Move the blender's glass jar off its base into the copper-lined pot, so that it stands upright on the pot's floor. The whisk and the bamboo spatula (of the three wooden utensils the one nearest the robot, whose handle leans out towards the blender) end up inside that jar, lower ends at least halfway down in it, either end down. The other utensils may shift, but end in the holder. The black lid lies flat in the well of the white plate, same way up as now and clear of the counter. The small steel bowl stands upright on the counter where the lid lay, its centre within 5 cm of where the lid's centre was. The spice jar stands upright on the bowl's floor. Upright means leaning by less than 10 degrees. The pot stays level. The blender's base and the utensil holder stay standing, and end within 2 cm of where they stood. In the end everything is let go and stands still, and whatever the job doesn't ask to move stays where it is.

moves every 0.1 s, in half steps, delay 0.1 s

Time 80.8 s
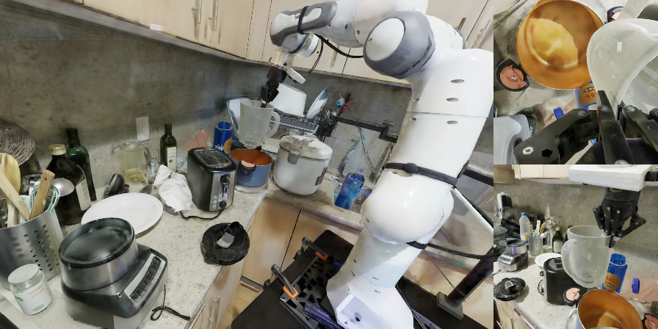C525 R525539478481598500445489417007e584481367

R525540636501494506493
R501556591501494506493
R483556554501492506493
R470522530502494507493
R467488517504494509493
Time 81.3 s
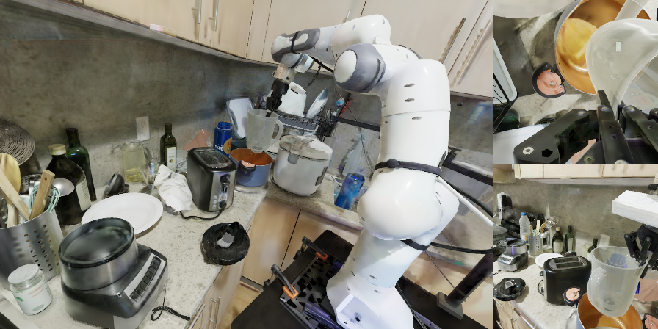C525 R535551499482598499444488418008e580491384

R471466509506496510493
R475458508506496510493
R477458509506496510493
R480458507506496510493
R482464506504496507493
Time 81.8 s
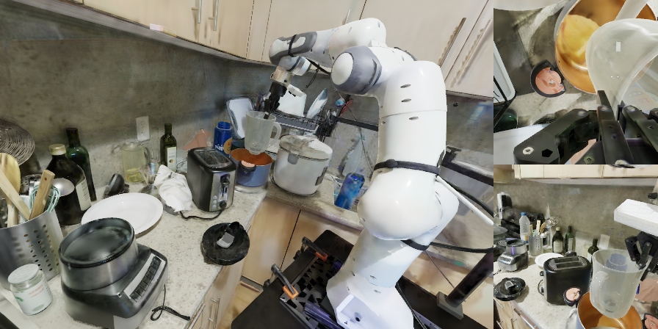C525 R533554500480598499445488417008e579492385

R489476503503498505493
R496490499
hold
R503506497
R503506497
